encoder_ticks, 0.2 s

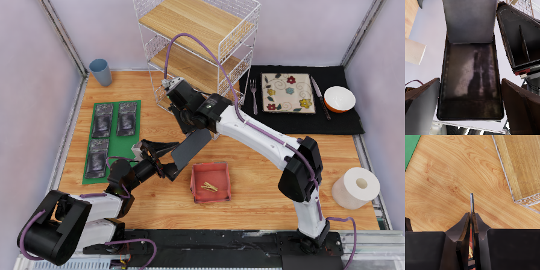R joints 53 115 113 -48 11 16, 329 84 203, 53 37 -76, 55 -83 -1, 4. L joints -21 71 3 66 28 -116, 234 98 185, 65 -76 -2, 36 28 89, 75. Camera -162 5 971, 51 2 -86, 1 -100 -2
2647,3360,3329,1499,2178,2228,4,1811,2852,2087,2801,2372,729,75

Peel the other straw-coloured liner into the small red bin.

2648,3361,3331,1482,2177,2229,4,1812,2860,2086,2808,2366,729,35
